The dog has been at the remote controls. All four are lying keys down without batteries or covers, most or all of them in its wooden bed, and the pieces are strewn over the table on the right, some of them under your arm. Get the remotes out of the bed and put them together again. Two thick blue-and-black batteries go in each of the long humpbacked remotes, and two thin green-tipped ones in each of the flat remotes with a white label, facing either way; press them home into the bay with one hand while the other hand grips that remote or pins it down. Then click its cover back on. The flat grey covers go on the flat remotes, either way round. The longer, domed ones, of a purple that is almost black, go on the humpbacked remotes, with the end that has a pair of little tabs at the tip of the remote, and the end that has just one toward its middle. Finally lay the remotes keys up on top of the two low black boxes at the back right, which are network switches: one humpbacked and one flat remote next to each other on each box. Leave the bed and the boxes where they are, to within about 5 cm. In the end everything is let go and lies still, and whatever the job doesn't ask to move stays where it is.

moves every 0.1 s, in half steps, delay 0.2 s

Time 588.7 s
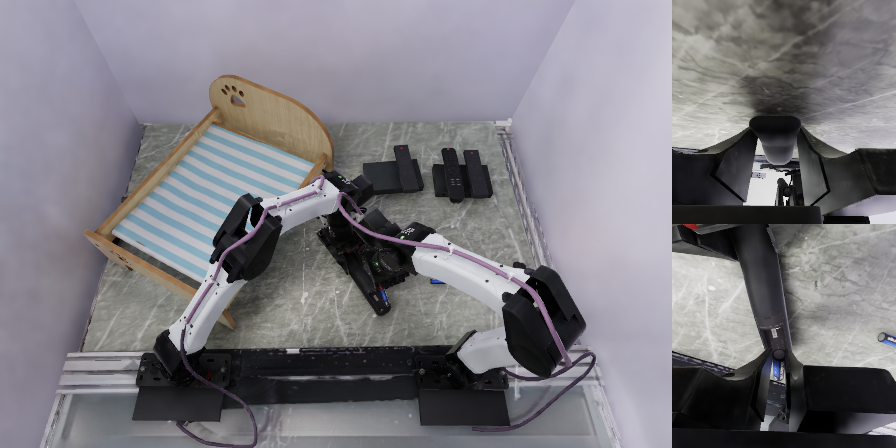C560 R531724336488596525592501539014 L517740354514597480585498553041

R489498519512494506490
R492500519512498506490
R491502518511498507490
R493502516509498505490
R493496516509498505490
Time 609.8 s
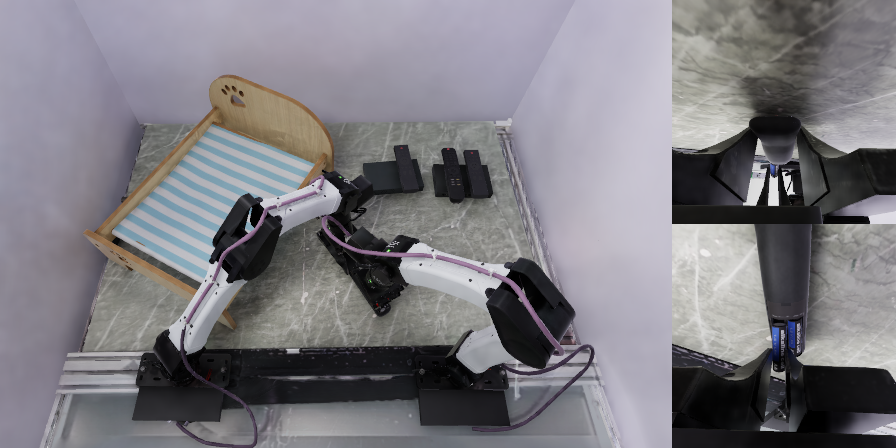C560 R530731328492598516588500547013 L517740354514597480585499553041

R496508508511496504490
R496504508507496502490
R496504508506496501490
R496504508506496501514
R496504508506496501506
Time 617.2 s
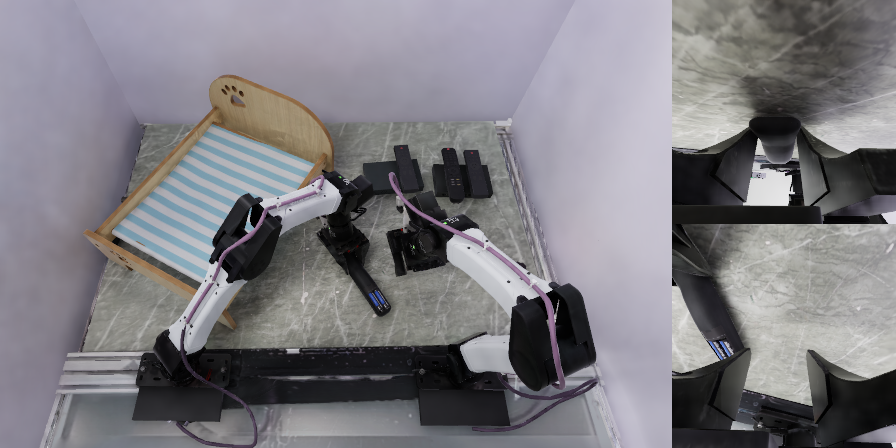C560 R551722348487594531597505525059 L517740354514597480585498553041

R554492529518510509500
R570492533519516508500
R557490529518514506500
R557492526519510505500
R559494522521510504500
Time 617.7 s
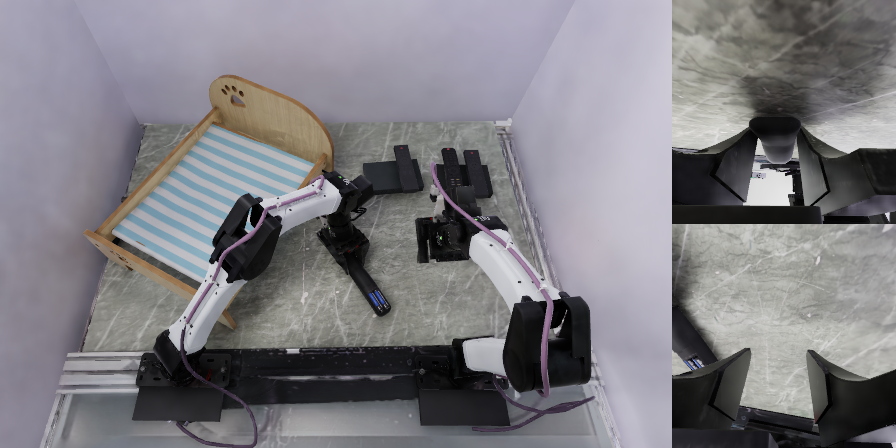C560 R563722354488591539599508513059 L517740354514597480585498553041

R574494522524514504500
R560492521520512502500
R558490518523510500500
R562492517523510500500
R577494513524514498500
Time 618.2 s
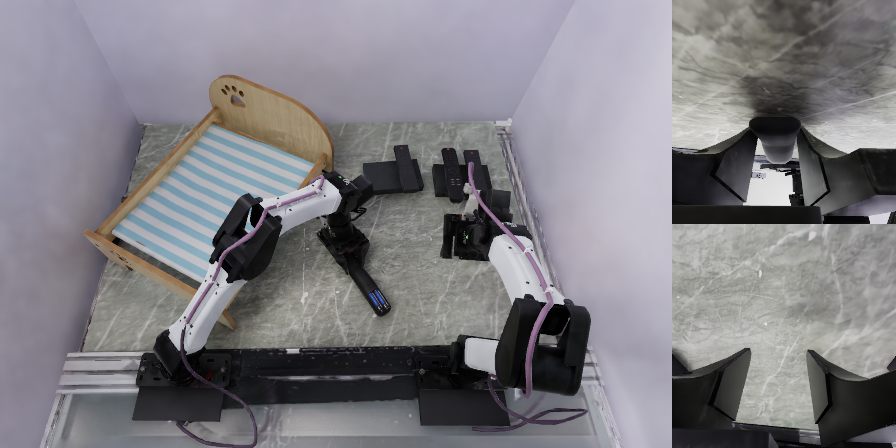C560 R579722357494588547600508498059 L517740354514597480585498553041

R564492513522512498500
R562492510522510495500
R563492505523508494500
R578494499525512493500
R565492501522510492500
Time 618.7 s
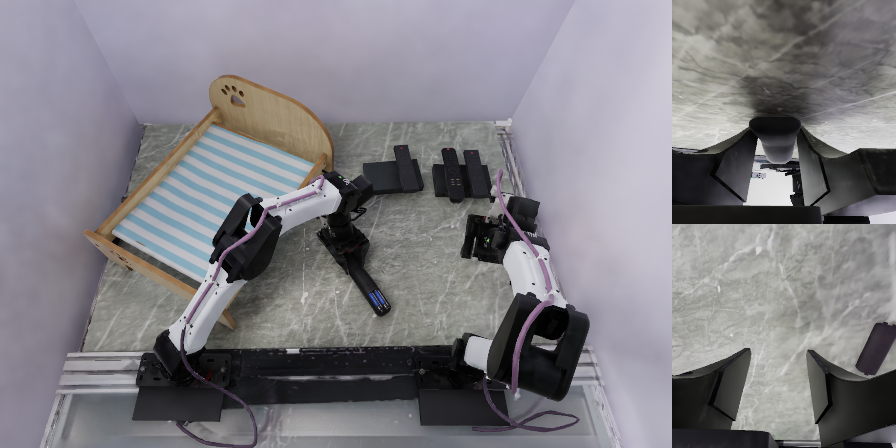C560 R592723358501584554599507488059 L517740354514597480585498553041

R561490500524508491500
R564490497524510488500
R576494490524512488500
R563492493521510488500
R557492495520508487500
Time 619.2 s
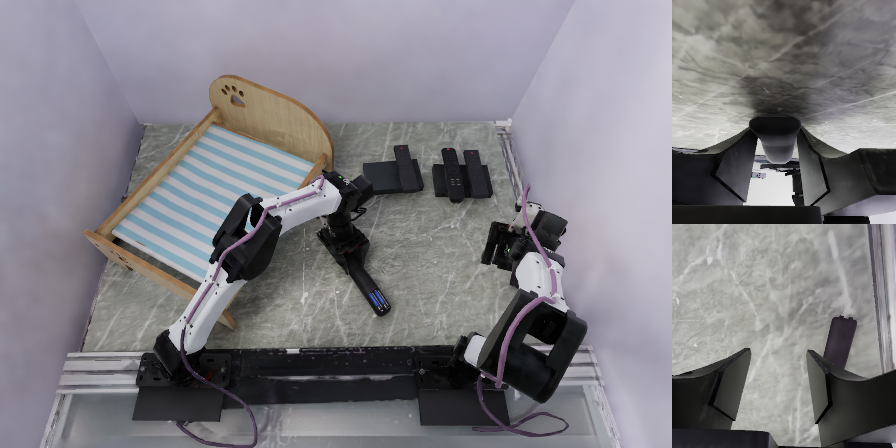C560 R606725354511580559597505476059 L517740354514597480585498553041

R552496494518506488500
R552500489518506488500
R551500487516508487500
R541500493514504489500
R526498500511500491500
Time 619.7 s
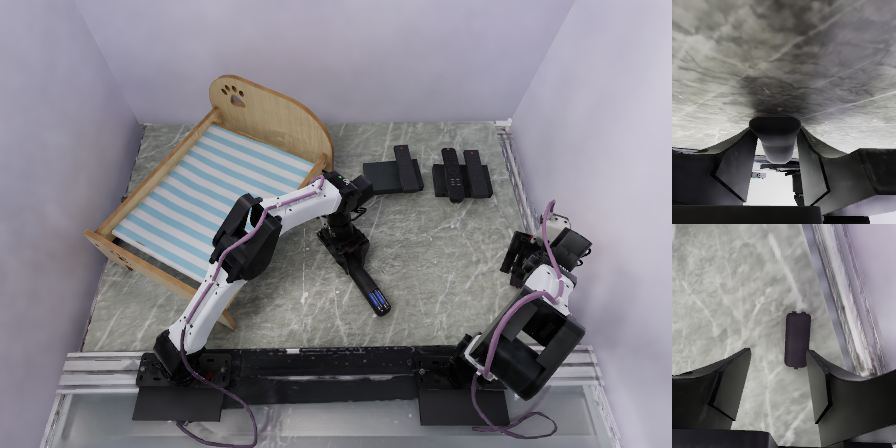C560 R619726350522575562594501466059 L517740354514597480585498553041

R513504507511496494500
R503510510509494495500
R499516508507496497500
R499516506507496497500
R501512507507496497500
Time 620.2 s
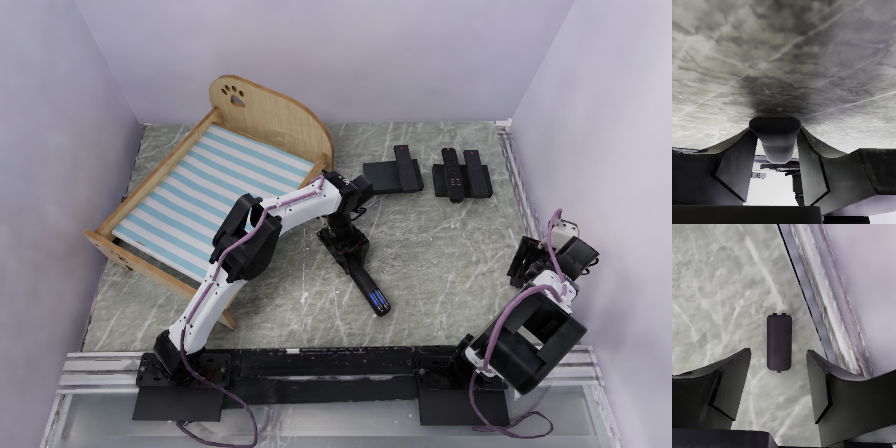C560 R623728349526573564593499463059 L517740354514597480585498553041

R502510509509496495500
R502506509507496497500
R501502507509496498500
R501496507509496498500
R501494507509496498500
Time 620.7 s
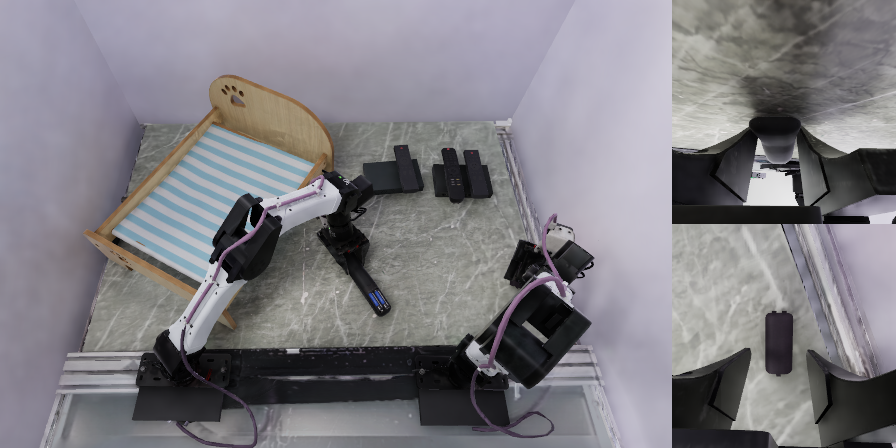C560 R623732348526573564593498464059 L517740354514597480585498553041

R498496507507496497500
R497498505506496498500
R497496505506498498500
R499494506
R501494504
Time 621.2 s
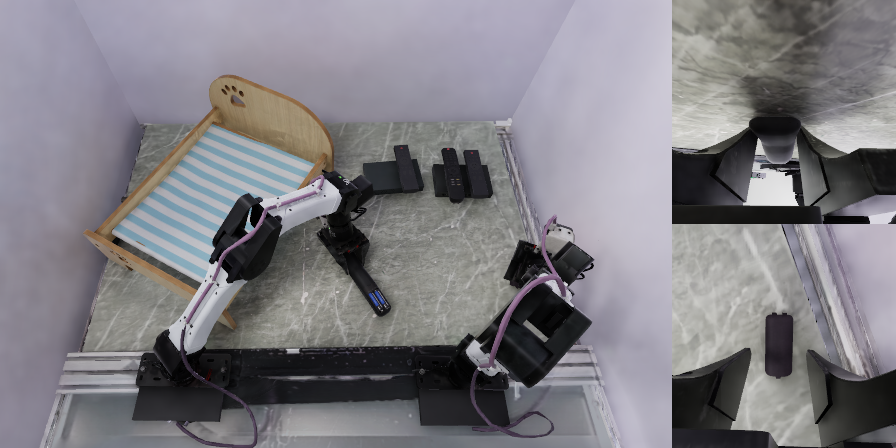C560 R623732349526571565593499465059 L517740354514597480585498553041

R503494503
R501496502
hold
hold
hold
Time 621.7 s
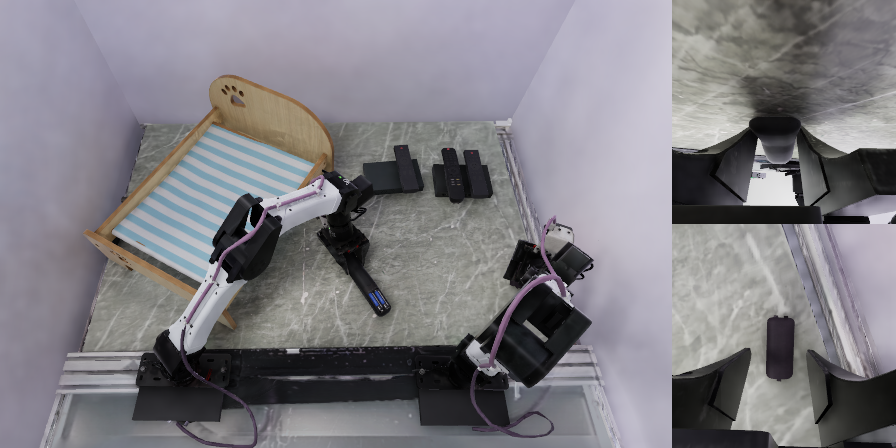C560 R623732350526570567594498465059 L517740354514597480585498553041

hold
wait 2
R497516497
R498530494
R499538496
R502540499
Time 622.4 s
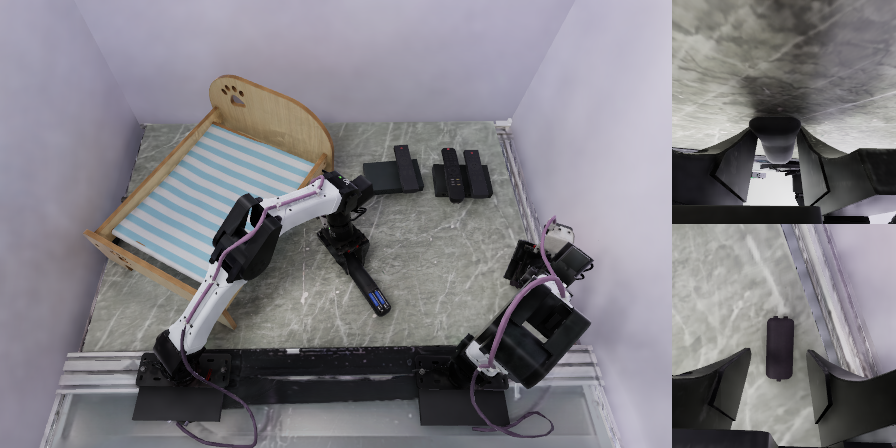C560 R623732350526569567594498465059 L517740354514597480585498553041

R503530500498502501500
R502520499498502501500
R503510500
R500512497
R500512497
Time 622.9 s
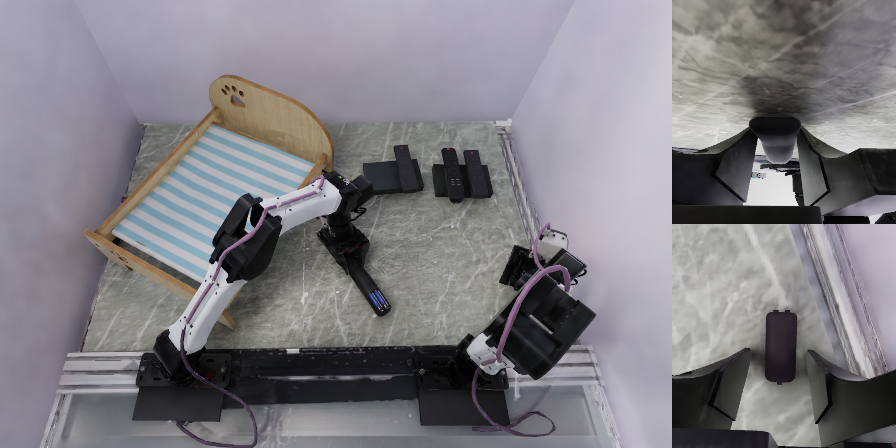C560 R622737349526570567594498465059 L517740354514597480585498553041

R500512497
R499512496495502504460
R499512496495502504460
R499510496497502503460
R499510496495502504469
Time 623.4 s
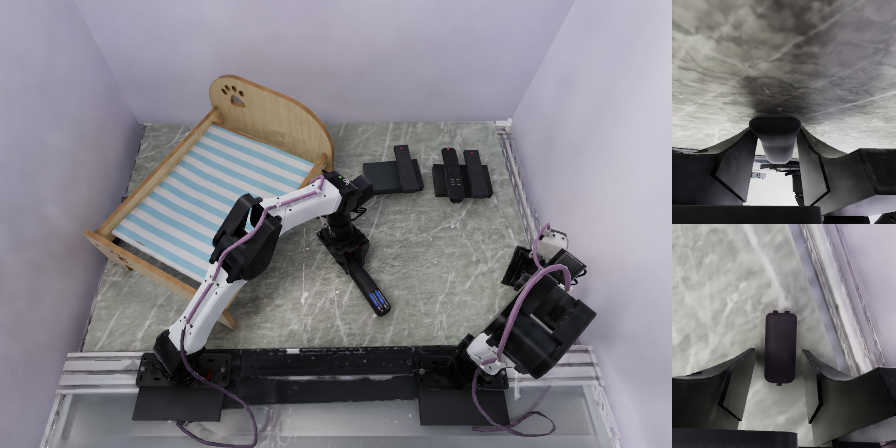C560 R622737349526570567594498465049 L517740354514597480585498553041

R498510494495502504469
R497510493495502504469
R499470496
R500430497498502501490
R473424509497494503490
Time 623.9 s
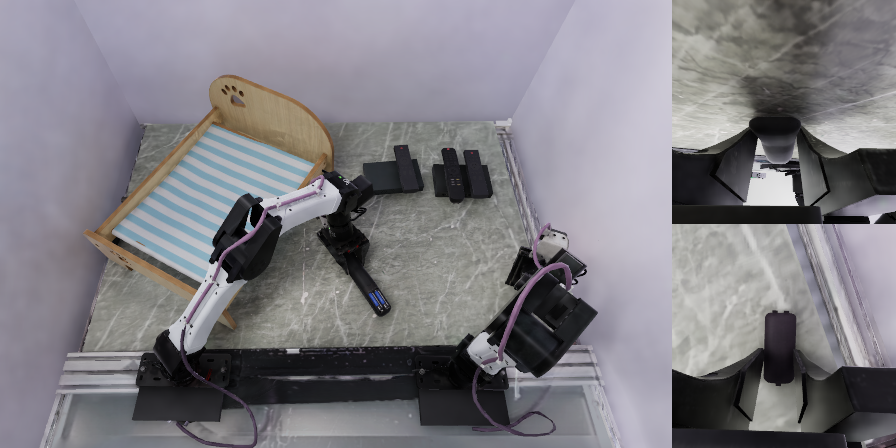C560 R622737349526569567594498465032 L517740354514597480585498553041

R450422524500486497490
R427444533499480498490
R438470525497484503490
R441472519498486501490
R441468519502486499490
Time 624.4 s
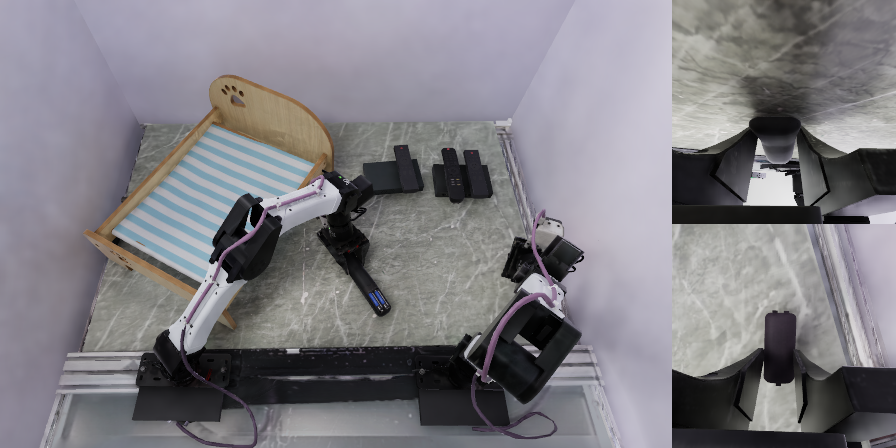C560 R615729352521571568596499472032 L517740354514597480585498553041

R424462527503480497490
R440464525505484496490
R440474515503486497490
R437478507502486499490
R415478509503480497490
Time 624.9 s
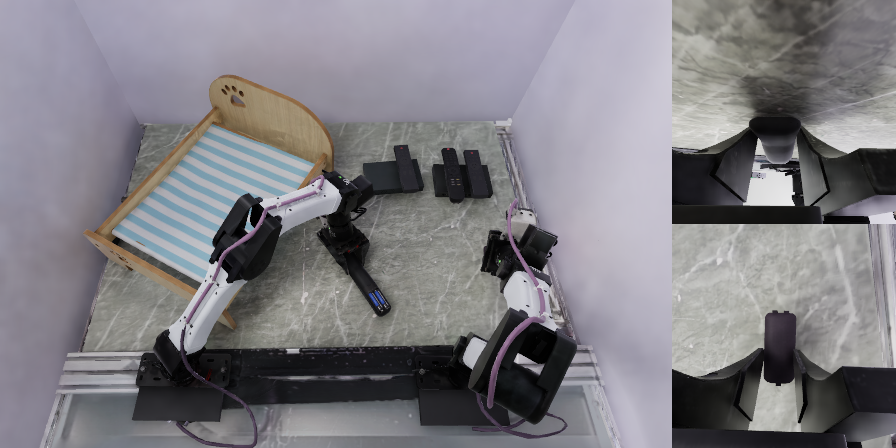C560 R602727355512572569599499484032 L517740354514597480585498553041

R436482503503486497490
R435492493502486499490
R433500484498486501490
R414502482498480501490
R432498486500484500490
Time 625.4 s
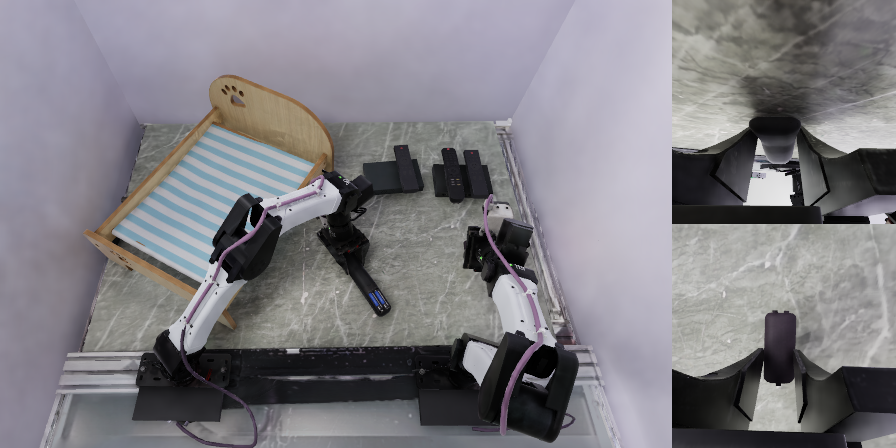C560 R588724357504571571600498497032 L517740354514597480585498553041

R438500480500486500490
R437506476500486500490
R419508470500480500490
R437506476502484499490
R445508473503486500490
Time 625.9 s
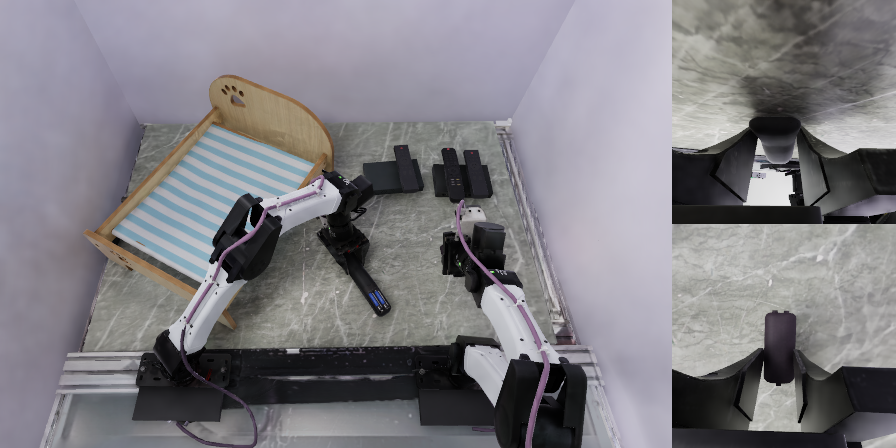C560 R573725354493571570599499511032 L517740354514597480585498553041

R447516469503486500490
R433522461503480500490
R449512475506486501490
R477516493506496501490
R496520508508504501490
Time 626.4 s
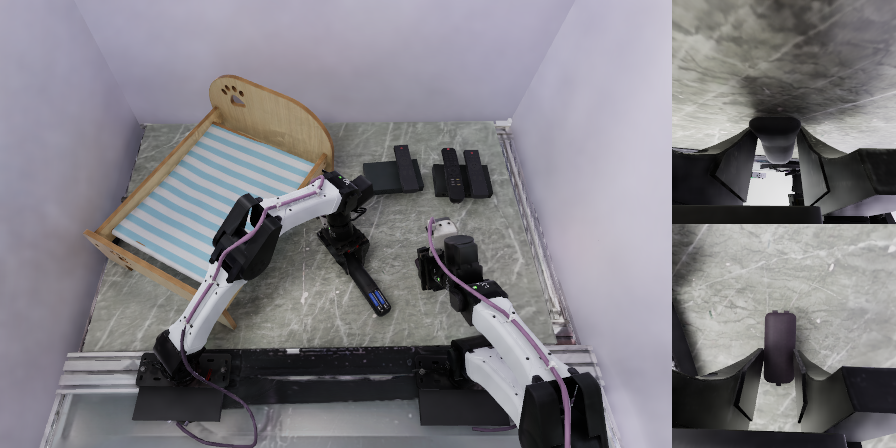C560 R559729347481572567596499527032 L517740354514597480585498553041

R502524512508504501490
R498520514511502501490
R497508518513502503490
R496500521514502502490
R497498518513502503490
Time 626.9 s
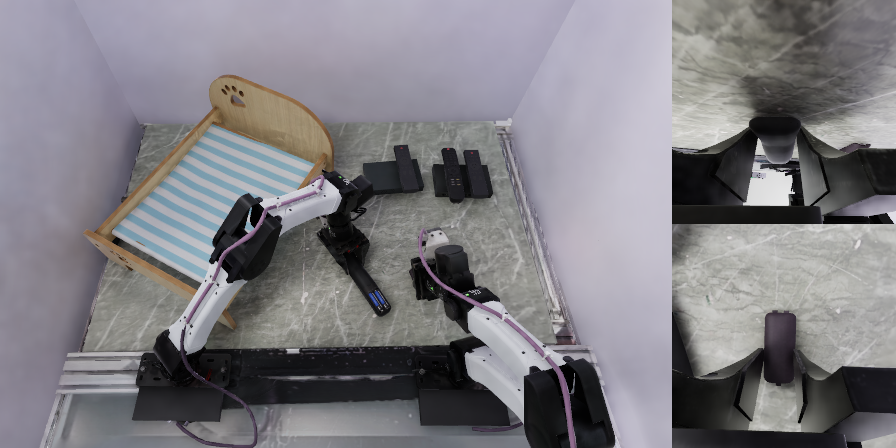C560 R558736344481574565596500528032 L517740354514597480585498553041

R497500513508502501490
R498498510507500502490
R499498506
hold
hold
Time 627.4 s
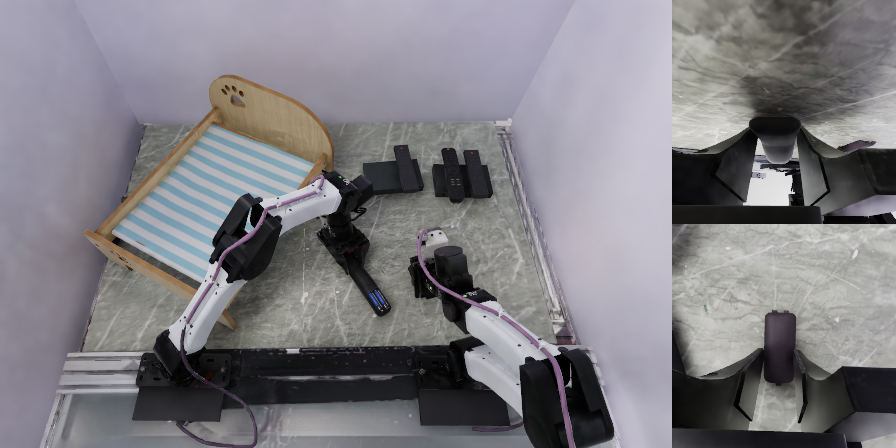C560 R558737346481571568596499527032 L517740354514597480585498553041

R498498501504500499529
R498498501504500499529
R500498500502500499527
hold
hold
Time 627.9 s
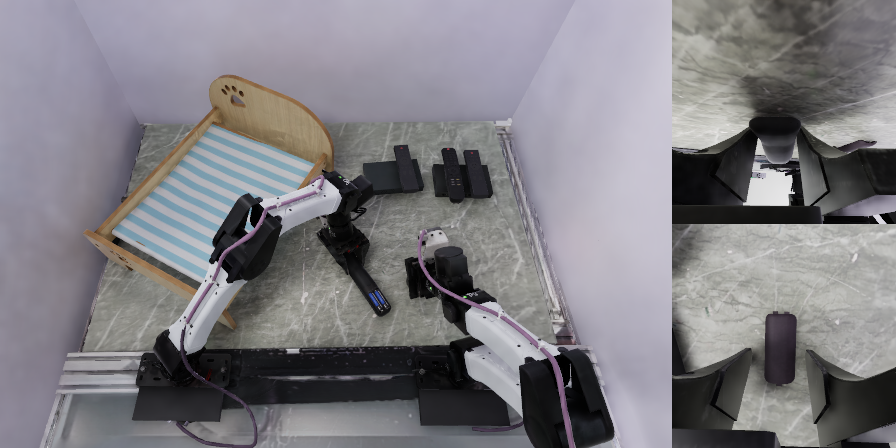C560 R558737347481570569596499528058 L517740354514597480585498553041

hold
hold
R500474500
R500450500
R500452503
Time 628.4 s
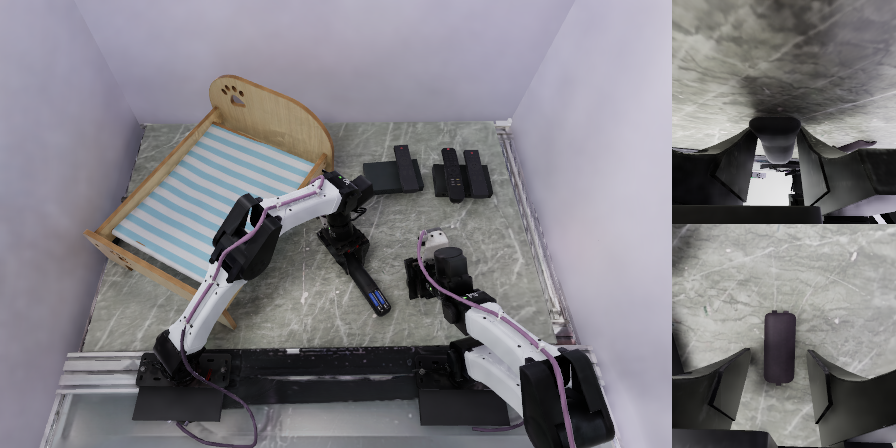C560 R558737347481570569596499527060 L517740354514597480585498553041

R498456510
R498478507
R500490503
R498486510
R497482513
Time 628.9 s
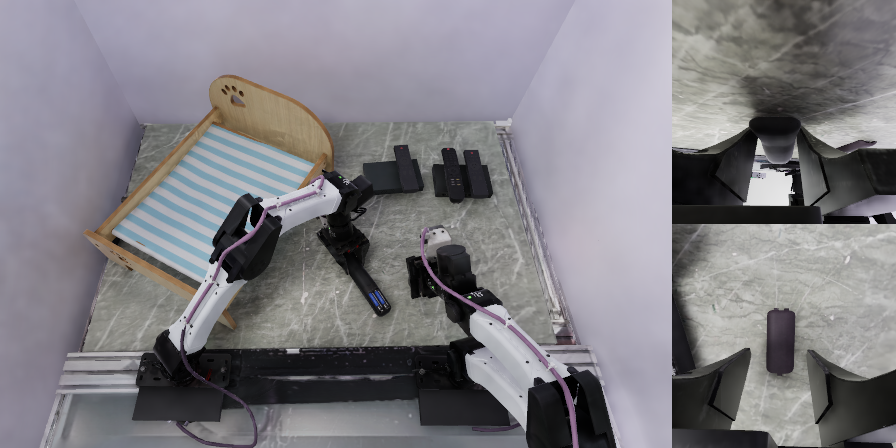C560 R558733346481570569596499527060 L517740354514597480585498553041

R496482514
R496484511
R498492507
hold
hold
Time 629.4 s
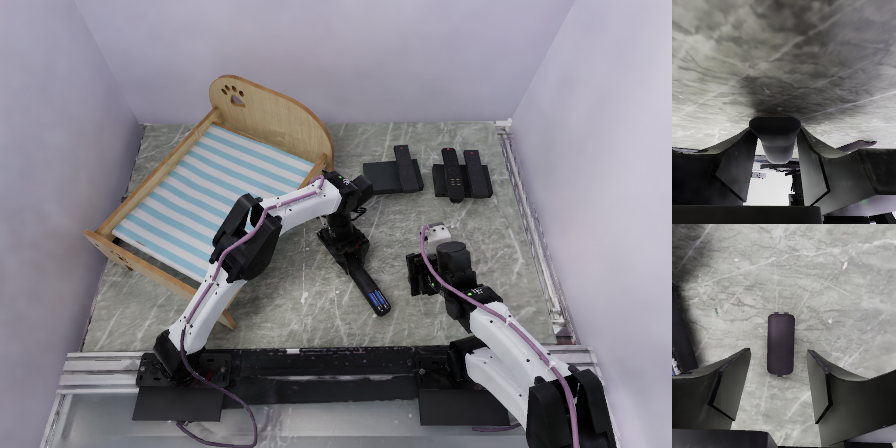C560 R558731347481570569596499527060 L517740354514597480585498553041

hold
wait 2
R500496503487500497500
R499492506472500491500
R498492507460500489500 L501488502
R502506499450500486500 L500478500
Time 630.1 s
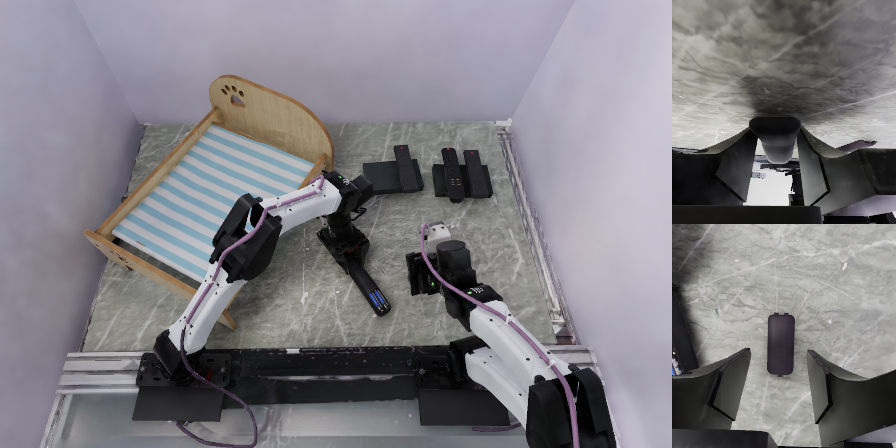C560 R558731347481571568596499527060 L517740354514597480585498553041

R505520483445500485500 L500478500
R507520477443502484500 L501480502
R508518478443502484500 L497482497502516499490
R508520475443502484500 L491482492502532499490
R509522472441502484500 L486484486503546497490
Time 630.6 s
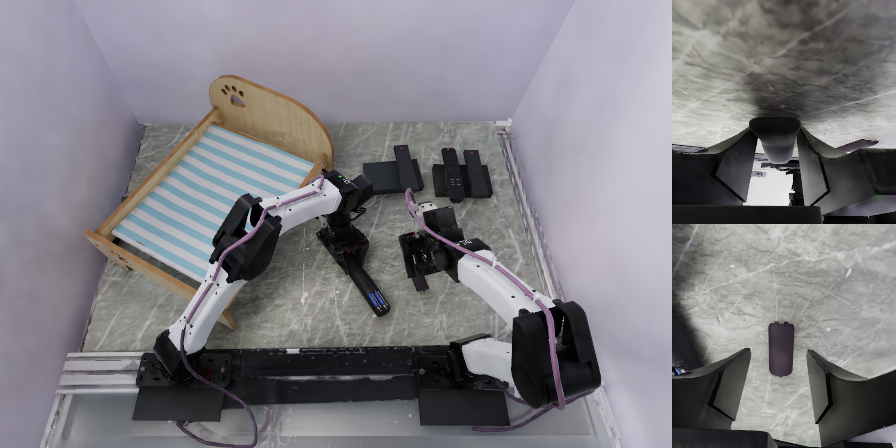C560 R556729352488588545596499528060 L517739353513597479585500553041

R509522470441502484500 L479492481503554500490
R511524468439502482500 L473504473500558503490
R511524466439502482500 L473506470498560504490
R513518462453502486500 L475508469498562504490
R513510459467502491500 L472514469497562505490
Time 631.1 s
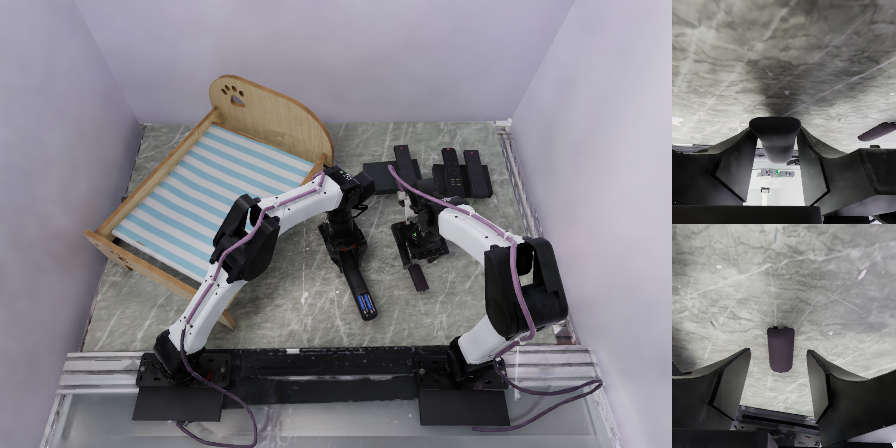C560 R556732355496599516596500528060 L514736352510597479595497532041

R513500456479502493500 L469518468496560508490
R511496463486502496500 L469520471496556508490
R510496471489502496500 L473520476496548508490
R508498475490502498500 L479524484495534507490
R508498478493502498500 L486530488495522507490
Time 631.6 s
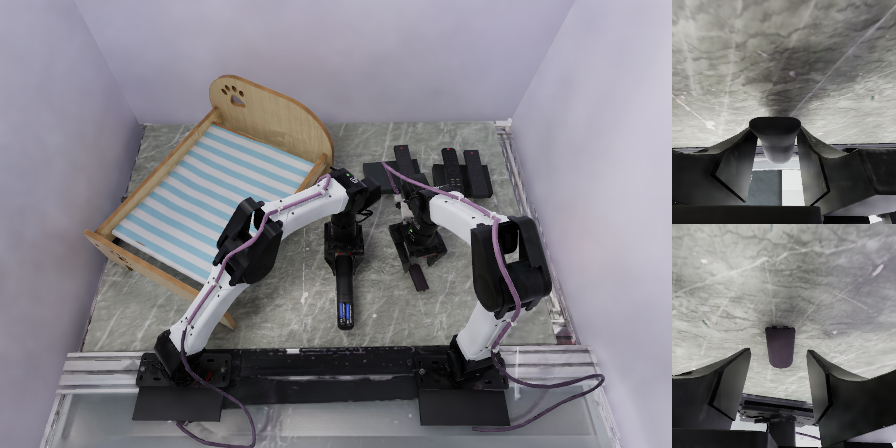C560 R556734353499600504596500528060 L510735348504598478600496500041

R506498485 L488534492495512507490
R504498489 L490536490495508507490
R504500492 L491534492495506507490
R503500495 L492532491495506507490
R502500496 L492532491496506508490
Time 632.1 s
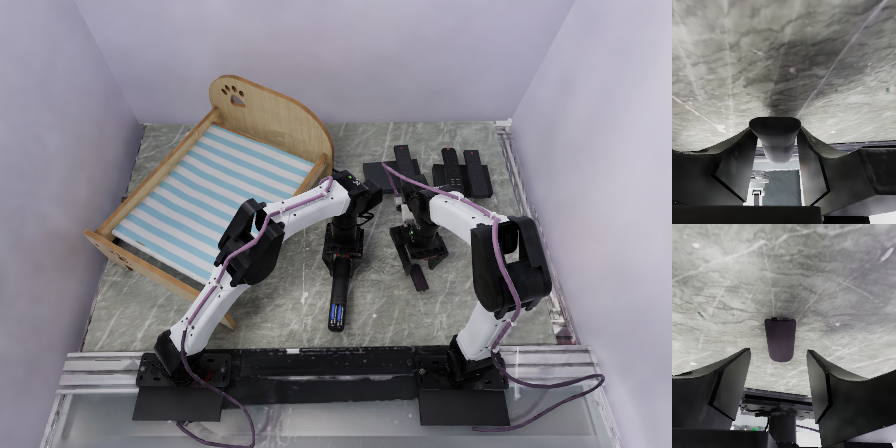C560 R557734351500600500596500528060 L509736347502598478599496491041

R501502494 L492532491496504508490
R501504494 L492532491495504507514
R502504496 L492530491495504507510
L492528491495504507510
L494520492497504505500
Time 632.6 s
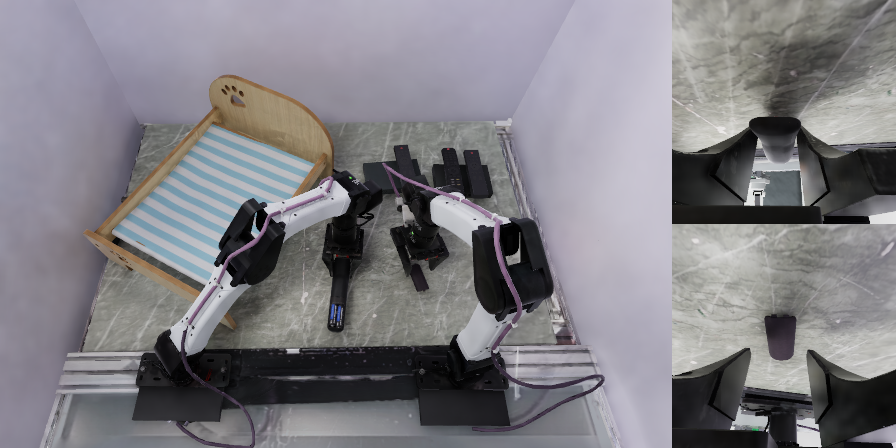C560 R557734350500600500596500528060 L509736347501598478599497490046

L496512495
L497504500
hold
hold
hold
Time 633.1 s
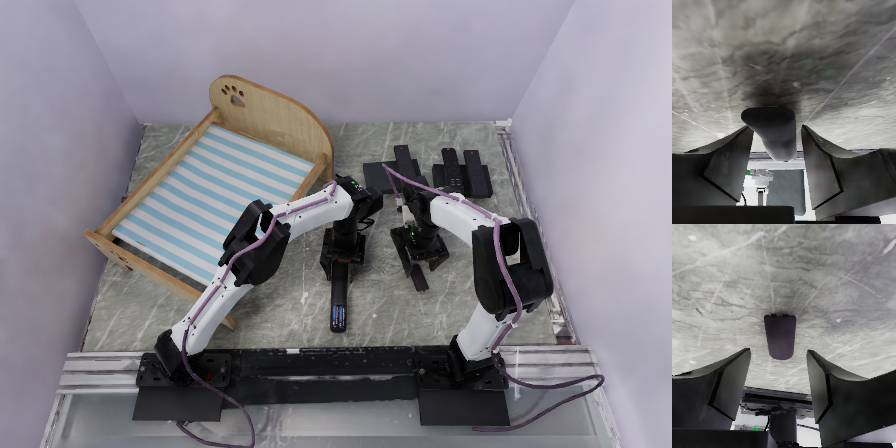C560 R557734350500600500596500528060 L508740346498597476599499488051

hold
R500516500 L498498501500500500460
R502530499 L498498501500500500460
R502538499 L498498501500500500460
R501540504 L498498501500498500460
R498538510 L498498501500498500460
R498536510
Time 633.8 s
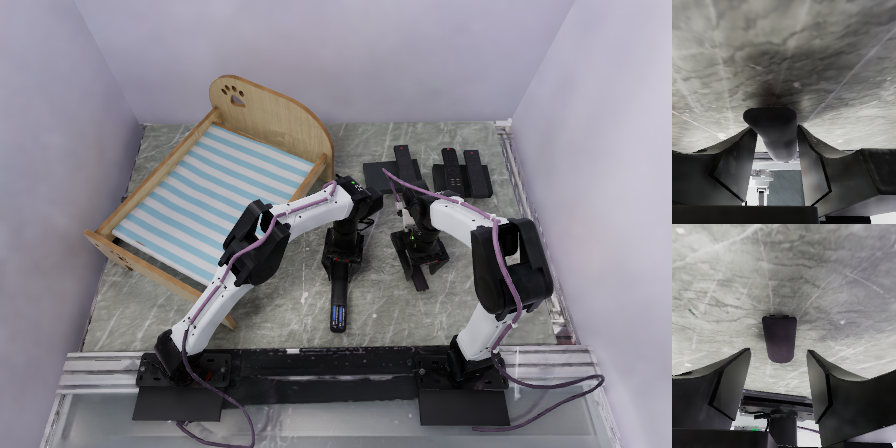C560 R557736349500600500596500528060 L508740346498597476599499488042

R498530504
R500522503
R500516503
R500516503
R500516500496500498460
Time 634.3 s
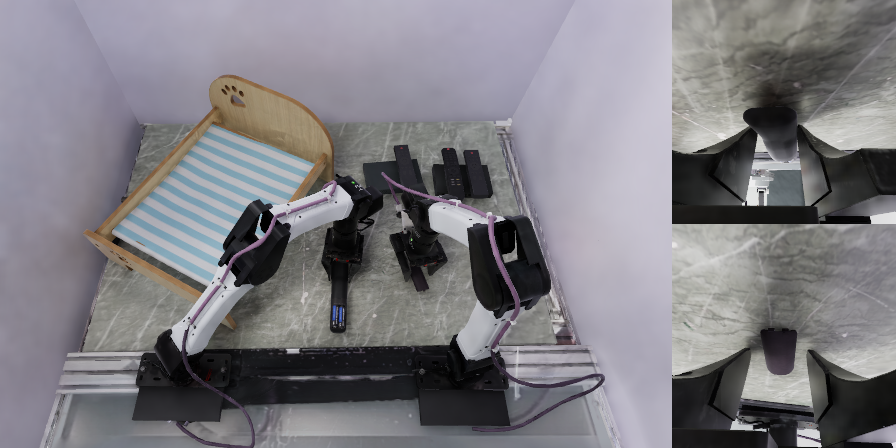C560 R557739350500600501596500528060 L508740346498597476599499488042

R500516500496500498460
R499514498494500499460
R497514500496500501469
R497514500496500501469
R497512500496500501469
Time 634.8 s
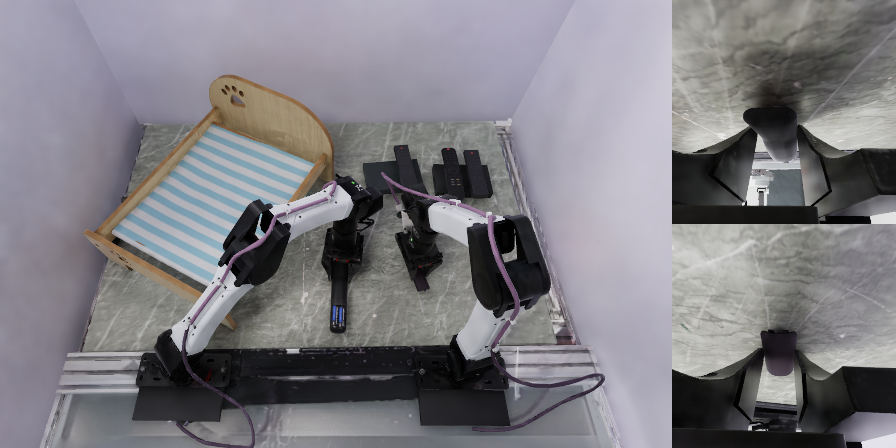C560 R558740350501600501596499528032 L508740346498597476599499488042

R497484500 L503498500
R497454500 L504498502
R497432500 L503498503
R504424479498490501490 L503498503
R510426451501480502490 L503498503
R517432425501470502490 L504498502
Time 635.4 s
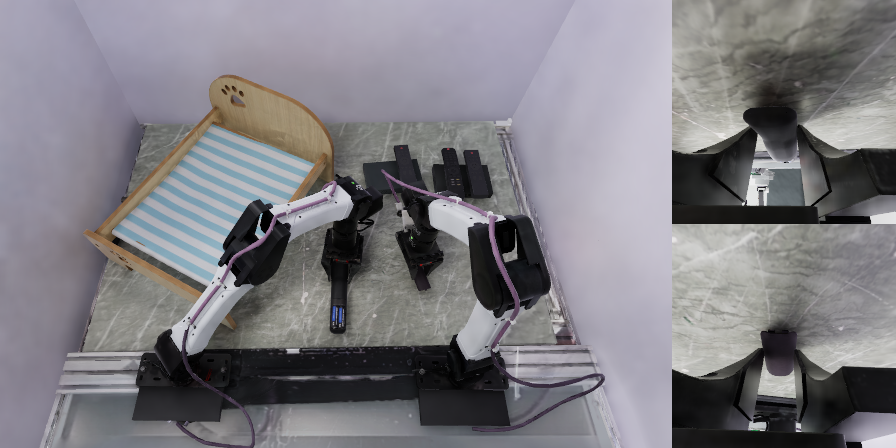C560 R558738349502600499596499528032 L508740345498597475599499488042

R516444405497460500490 L503498503
R510456394492452499490 L503498503
R504472415490458498490
R486476429492454499490
R471478441492452499490
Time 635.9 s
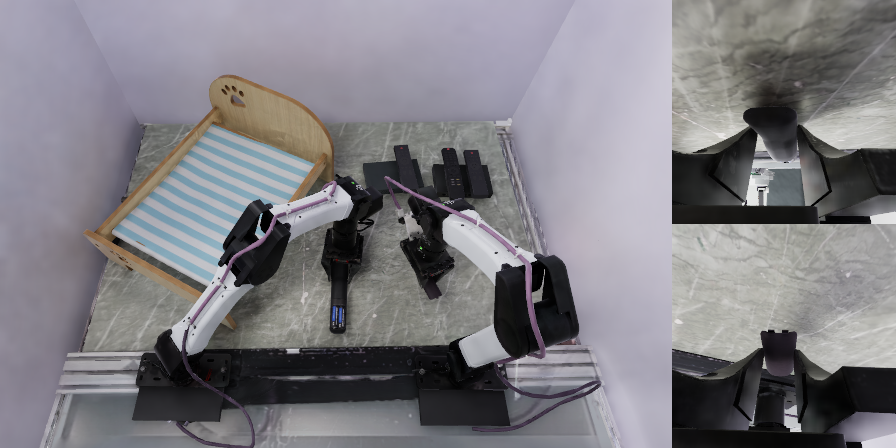C560 R559726338500600504590498543032 L508740345498597475599499488042

R472484456493416498490
R485488468495388497490
R501492482496364495490
R507494487497350497490
R510494490497342497490
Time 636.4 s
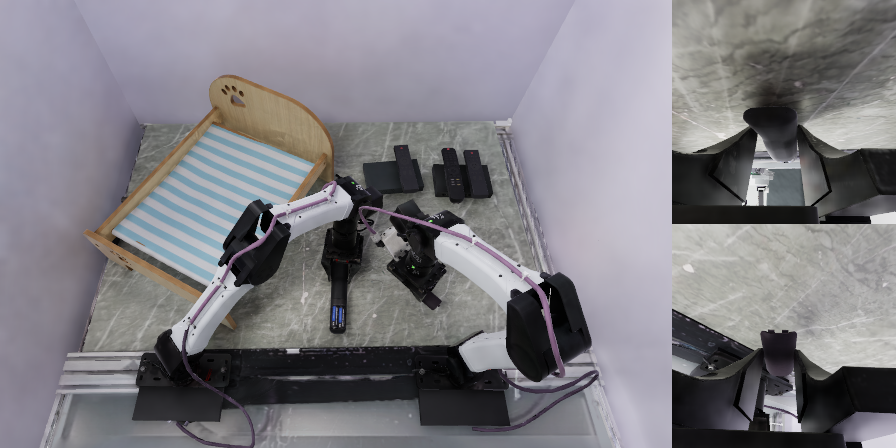C560 R555723331500600503564498577032 L508740345498597475599499488042

R507494492497338497490
R505494493496334495490
R502496493498332494490
R502498493498332494490
R501498492498330494490
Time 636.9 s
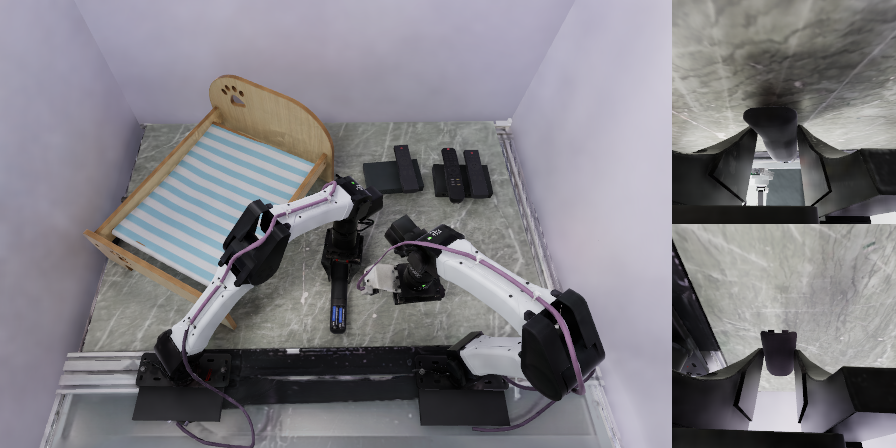C560 R556722330499600504479496598032 L508740345498597475599499488042

R470496491495362494490
R440494489493396495490
R426496488493428495490
R416492491495450497490
R406484498500464503490
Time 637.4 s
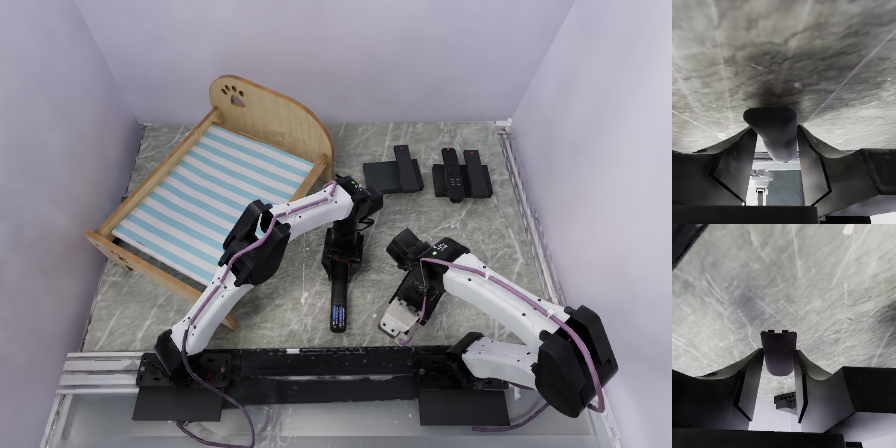C560 R554722330498600505417496556032 L508740346498597476599499488042

R399482502501472504490
R395484497501478504490
R396486492501482504490
R398488487502484506490
R400488481502486506490
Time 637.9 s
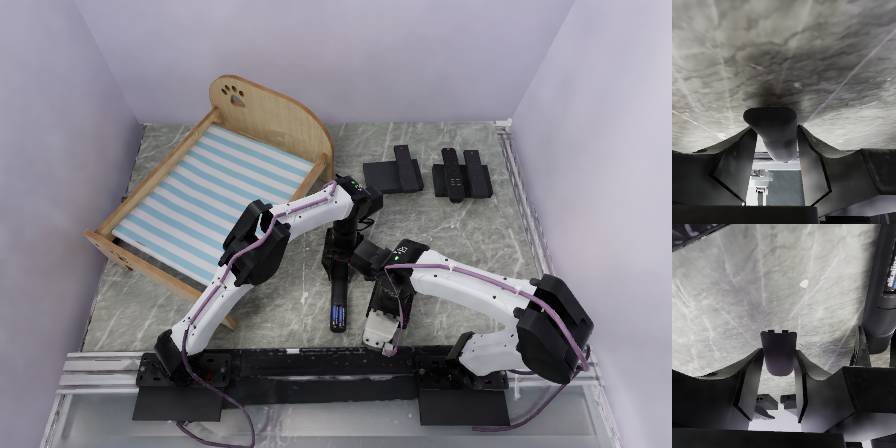C560 R536723327501600501404501528032 L508740346498597476599499488042

R400490478501488507490
R399490473499490506490
R407492470499492506490
R418494468499494506490
R432494470499494506490
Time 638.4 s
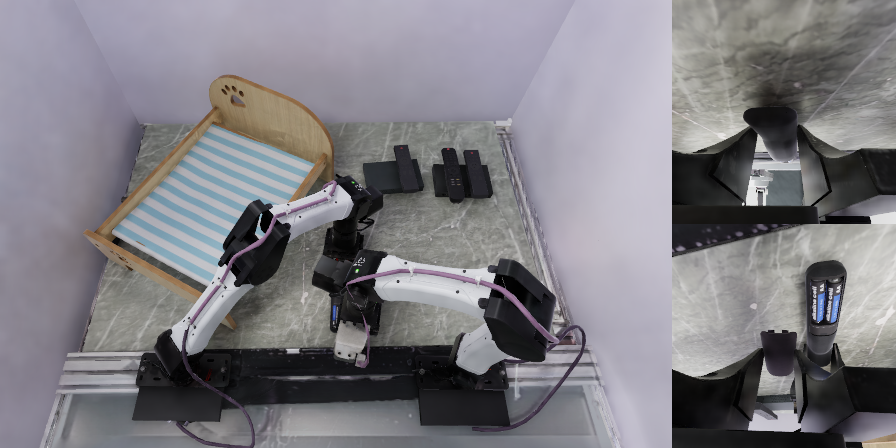C560 R519724323501600502401500517032 L508740346498597476599499488042

R443494474498496504490
R451492478
R457492481498498504490
R467498485
R475502492
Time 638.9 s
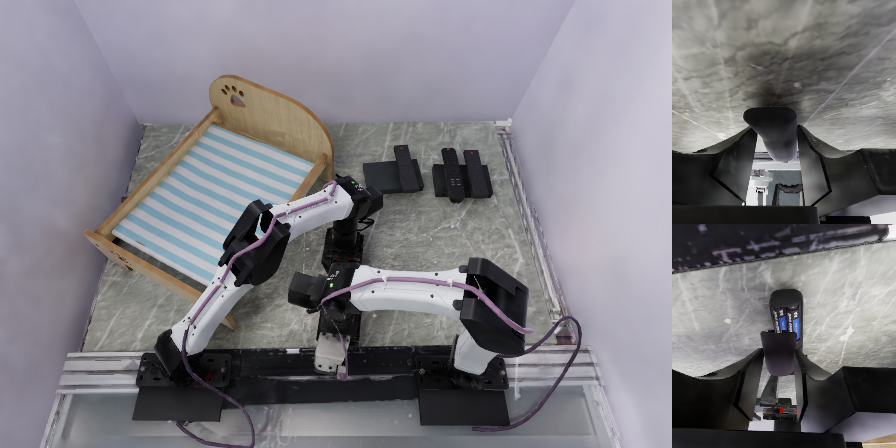C560 R509725318501600502401500512032 L508740346498597476599499488042

R481506495
R483510495
R487514493
R491514492
R495512491
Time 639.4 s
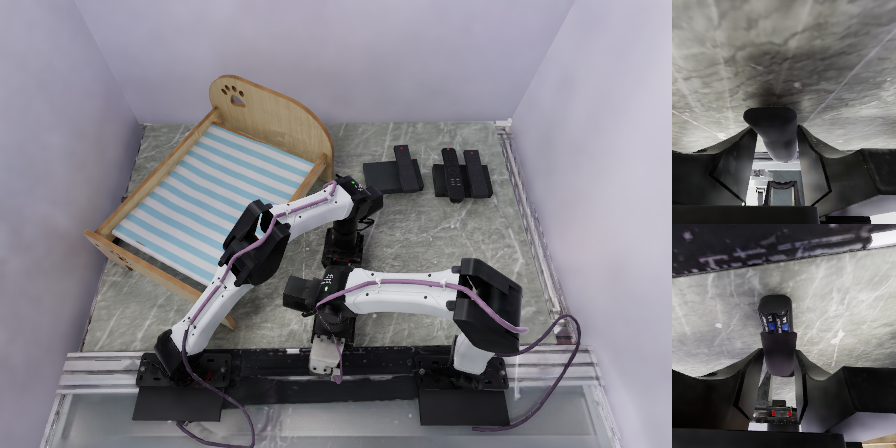C560 R506726317499600502401499512032 L508740346498597476599499488042

R500510490
R501508489
R504508489
R504508489
R504508489
